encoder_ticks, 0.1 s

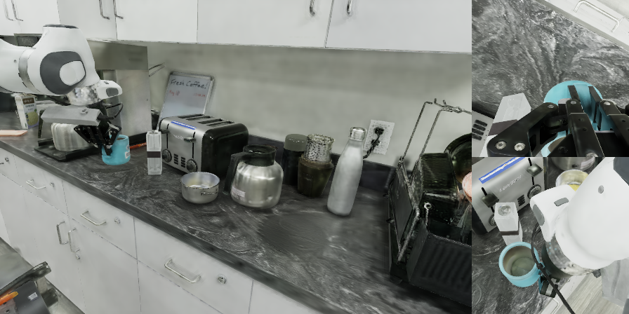R joints 25 -5 8 -147 1 160 -4, 435 281 118, 25 14 -96, -57 82 -3, 15. Camera 128 -470 394, 74 58 -35, 64 -77 8
2332,1996,2142,376,2060,3867,1998,15

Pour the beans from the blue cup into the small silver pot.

2334,2092,2140,425,2084,3928,1976,0
